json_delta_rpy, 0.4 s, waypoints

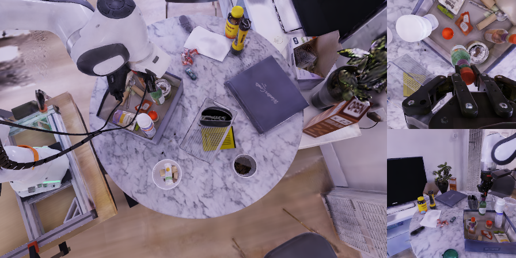R 511 57 276, 0 -1 -100, 18 98 -1, 25. Camera 500 -288 942, 10 20 -98, 90 -44 0

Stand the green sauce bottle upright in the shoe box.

{"arm": {"position": {"x": 8.0, "y": 0.2, "z": -70.1}, "rotation": {"roll": 0.6, "pitch": -0.9, "yaw": -1.3}, "grip": 0.00}}
